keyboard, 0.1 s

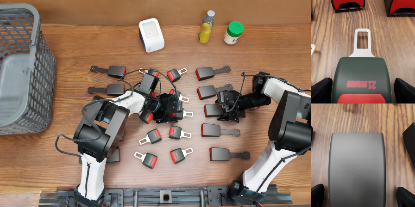R 275 874 300, -66 75 -1, -1 0 100, 74. L 93 875 286, 78 61 -9, -12 0 -99, 64. Camera 888, 1 94 35, 100 -1 0

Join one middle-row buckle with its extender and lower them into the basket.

R> r1 x41 L> x35
